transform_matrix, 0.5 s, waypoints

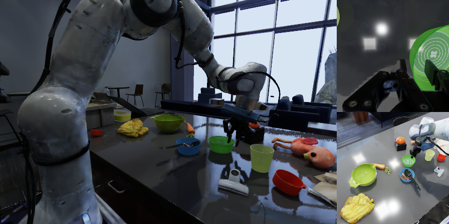R 600 -199 53, 0 21 -98, 1 98 21, 31. Camera -110 -447 345, 73 65 -21, 67 -75 -2
matrix: -1.000 0.006 -0.001 0.600 0.006 0.978 0.211 -0.199 0.003 0.211 -0.978 0.053; gripper: 0.031

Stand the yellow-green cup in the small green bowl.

matrix: -0.989 0.146 -0.022 0.552 0.148 0.986 -0.080 -0.260 0.010 -0.082 -0.997 0.140; gripper: 0.030
